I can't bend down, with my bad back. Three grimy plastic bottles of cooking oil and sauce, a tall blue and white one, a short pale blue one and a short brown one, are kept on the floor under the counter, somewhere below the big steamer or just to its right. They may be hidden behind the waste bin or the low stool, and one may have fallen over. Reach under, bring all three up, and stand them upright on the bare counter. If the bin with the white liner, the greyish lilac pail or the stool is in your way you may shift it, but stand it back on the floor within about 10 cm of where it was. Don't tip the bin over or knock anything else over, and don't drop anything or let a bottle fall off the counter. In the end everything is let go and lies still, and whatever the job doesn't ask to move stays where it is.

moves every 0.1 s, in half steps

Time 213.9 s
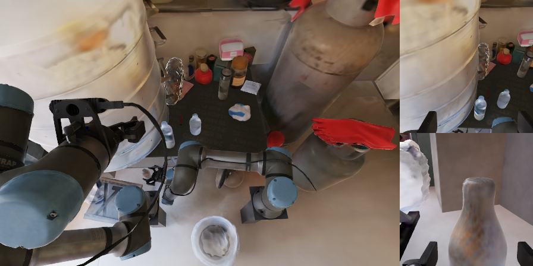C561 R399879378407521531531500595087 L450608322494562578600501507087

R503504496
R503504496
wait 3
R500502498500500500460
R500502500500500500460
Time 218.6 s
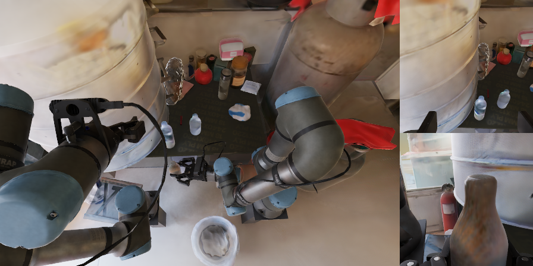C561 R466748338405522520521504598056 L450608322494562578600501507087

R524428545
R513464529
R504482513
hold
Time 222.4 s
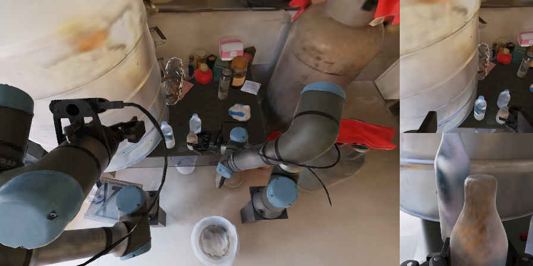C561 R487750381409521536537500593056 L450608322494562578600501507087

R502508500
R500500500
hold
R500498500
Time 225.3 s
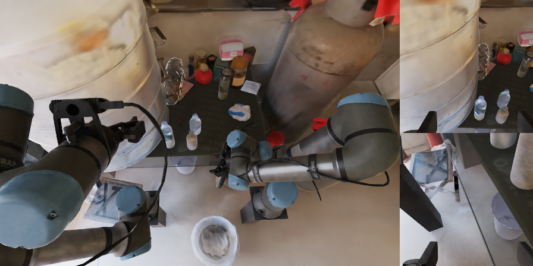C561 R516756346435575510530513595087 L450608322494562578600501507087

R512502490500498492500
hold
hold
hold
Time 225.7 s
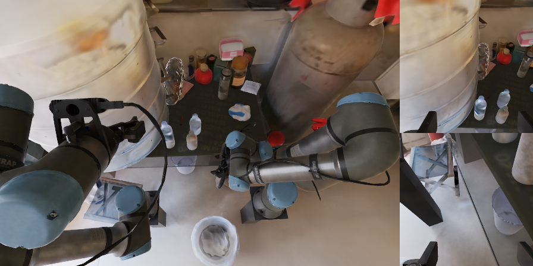C561 R517756345436577510529512595087 L450608322494562578600501507087

hold
R495502495498500500500
R479506484494498497500
R456512463490496490500
R434520441485494483500
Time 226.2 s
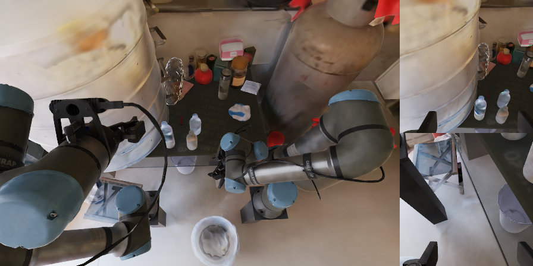C561 R512757341439579506528515595087 L450608322494562578600501507087

R420530416482492478500
R411540391482492474500
R408554364484492468500
R412568341487492463500
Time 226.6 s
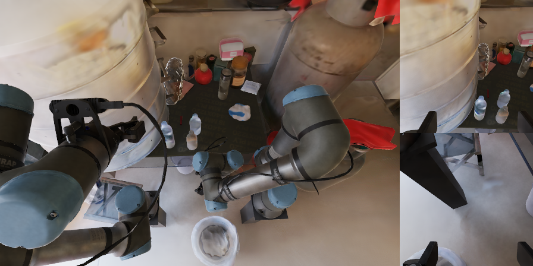C561 R498763324451587495527520594087 L450608322494562578600501507087

R424584319491492460500
R444598300496492458500
R469612289504494460500
R499622288509494461500
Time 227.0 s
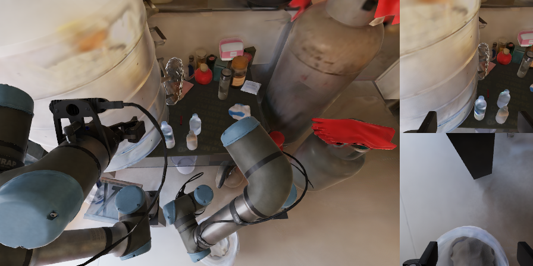C561 R486783283479597491527515595087 L450608322494562578600501507087

R527630293515494464500
R553636308518494469500
R573636329523496474500
R589632354526496481500
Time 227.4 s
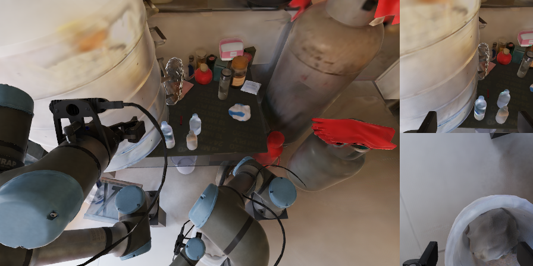C561 R496808249498600503526498597087 L450608322494562578600501507087

R594622381525496484500
R590608409522496490500
R580590434520498494500
R561568457515498497500
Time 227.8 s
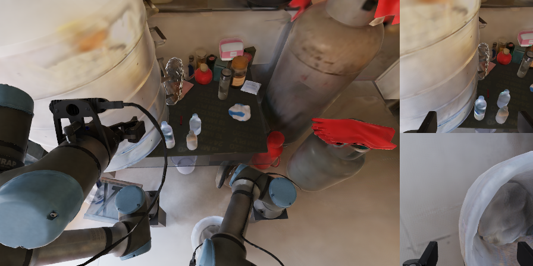C561 R512827232504599517523483596087 L450608322494562578600501507087

R539542477511498498500
R516518493
R504504499
hold
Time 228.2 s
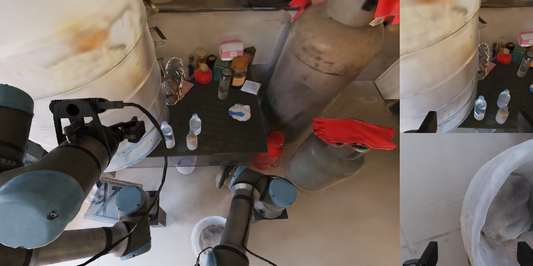C561 R515831230504598520522480595087 L450608322494562578600501507087

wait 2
R501534506
R505594519
R505618525
R505576519
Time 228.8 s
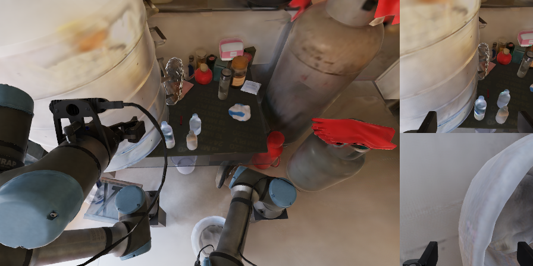C561 R516845233504598520522479595087 L450608322494562578600501507087

R501524506
hold
hold
hold
R500500498500500500460
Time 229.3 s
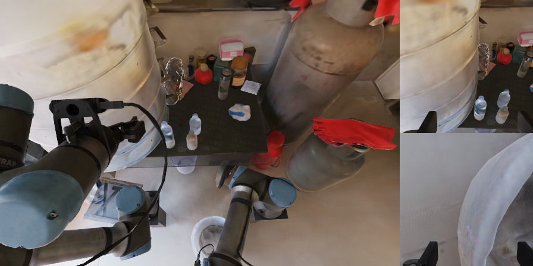C561 R516846234504598520522479595087 L450608322494562578600501507087

R500500500500500500460
R500500500500500500460
R500500500500500500460
R500500500500500500460
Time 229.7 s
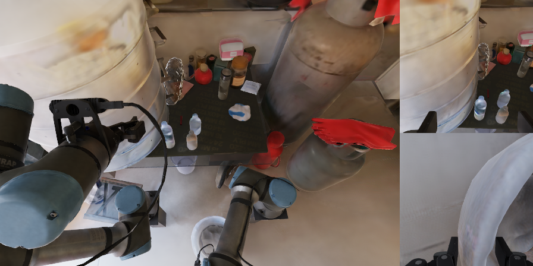C561 R516846233504598520522479595038 L450608322494562578600501507087

R500500500500500500460
R500500500500500500469
R500500500500500500483
R500500500500500500492
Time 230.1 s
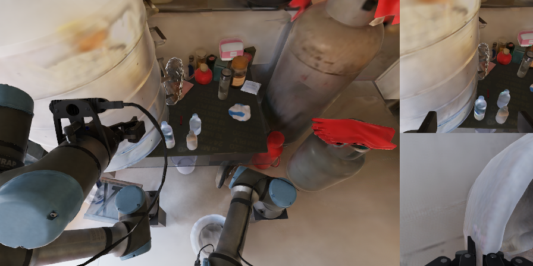C561 R516847233504598520522479595008 L450608322494562578600501507087

R500500500500500500492
R500500500500500500492
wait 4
R500486500
R500472500
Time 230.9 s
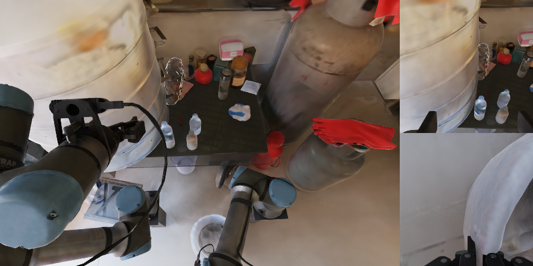C561 R516846234504598520522479595008 L450608322494562578600501507087

R500452500
R500444498
R500460498
R500482498
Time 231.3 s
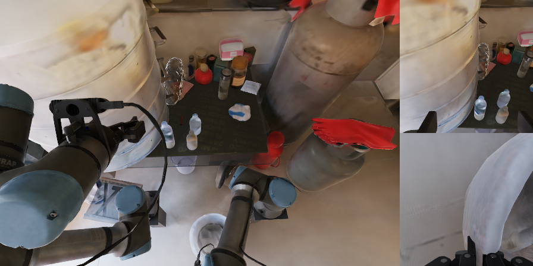C561 R516838234504598520522479595008 L450608322494562578600501507087

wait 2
R495498505
R484500521498496500492
R467502545498492500492
R452506570496486499492
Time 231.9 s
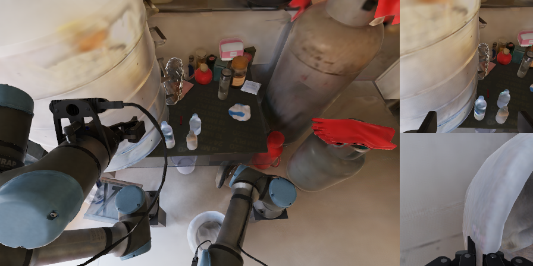C561 R512838239504598519519480596008 L450608322494562578600501507087

R444508591498484502492
R442508613498480502492
R444506626498478502492
R449506639498476502492
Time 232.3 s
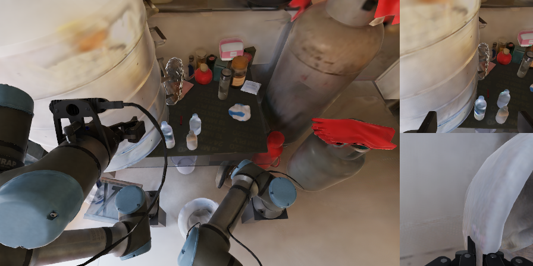C561 R502840260501598518507482598008 L450608322494562578600501507087

R459506643500476502492
R470504647502476500492
R479502641502478500492
R489502632502478500492
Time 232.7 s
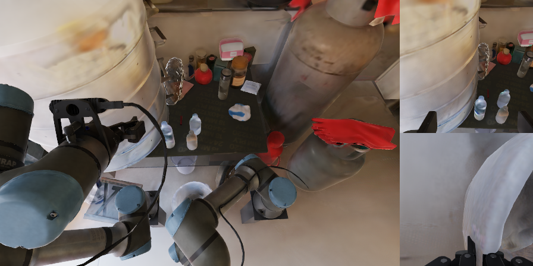C561 R497841286498598519492481598008 L450608322494562578600501507087

R498500616502480500492
R504500598502484500492
R504498574502488500492
R504500545502494500492
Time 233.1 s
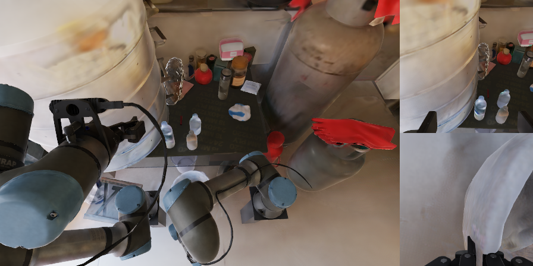C561 R498841303496598520483480596008 L450608322494562578600501507087

R501500518
R499500504
hold
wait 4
R500512500
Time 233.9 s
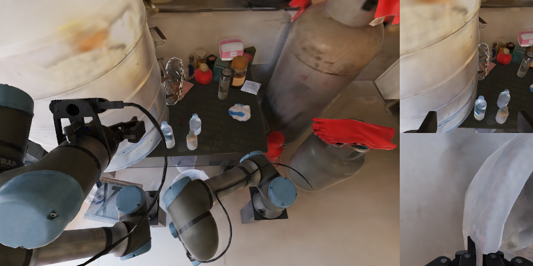C561 R498841304496598520482480596008 L450608322494562578600501507087

R500524500
R500534500
R502534502
R502522502
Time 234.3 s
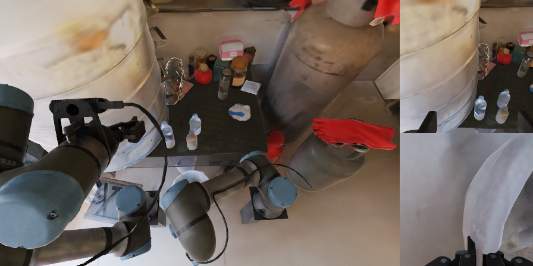C561 R498846304496598520482479596008 L450608322494562578600501507087

R502508502500500500540
R502500498500500500540
R500498498500500500540
R500496498500500500540
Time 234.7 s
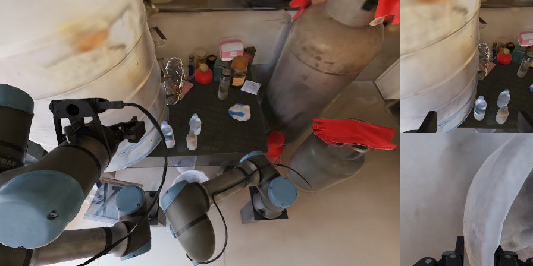C561 R498846304496598520482479596037 L450608322494562578600501507087

R500458498500500500540
R501420496500500500540
R500398488498500500532
R500406480498500500520
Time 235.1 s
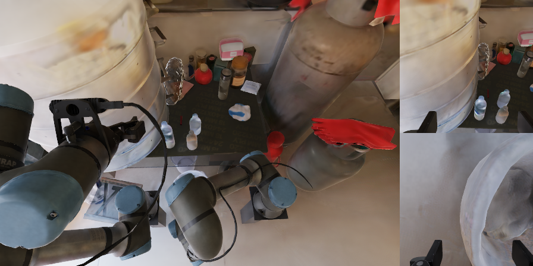C561 R498833303496598520482480596083 L450608322494562578600501507087

R501444482500500500508
R500476490
hold
hold
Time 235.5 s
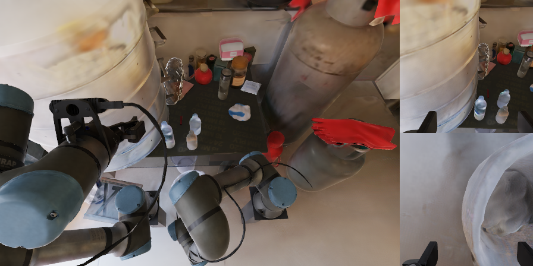C561 R498828301496598520482479596087 L450608322494562578600501507087

hold
hold
hold
hold
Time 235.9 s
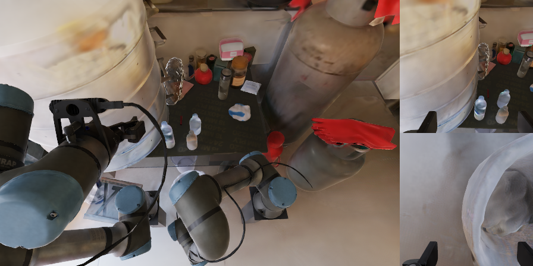C561 R498828301496598520482479596087 L450608322494562578600501507087

hold
hold
hold
hold
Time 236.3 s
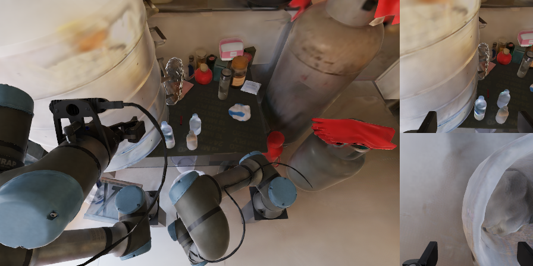C561 R498828301496598520482479596087 L450608322494562578600501507087

hold
hold
hold
hold
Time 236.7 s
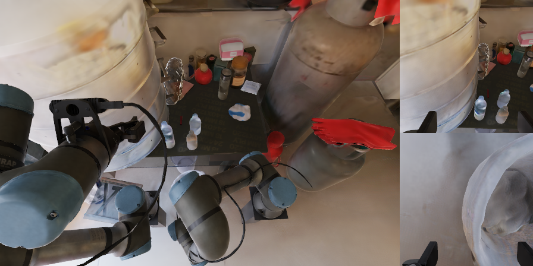C561 R498828301496598520482479596087 L450608322494562578600501507087

done
